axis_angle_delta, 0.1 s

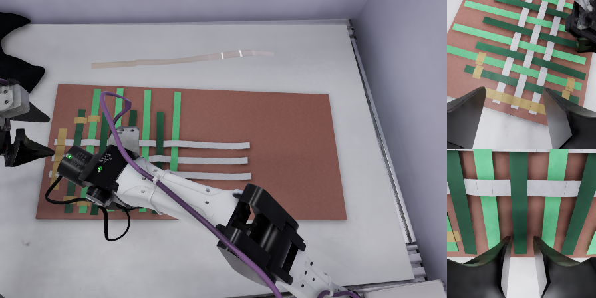R 252 105 29, 34 -2 -94, 0 -100 2, 26. L 356 255 127, 21 -86 -47, -97 -25 4, 73. Camera 18 -1 847, 39 -12 -91, -4 -99 11

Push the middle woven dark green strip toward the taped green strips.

right position: -0.8 0.2 1.9; rotation: 0.95 -0.31 0.06 0.5; gripper: 2.6
left position: -3.5 0.1 3.4; rotation: 0.12 -0.32 0.94 4.4; gripper: 9.4
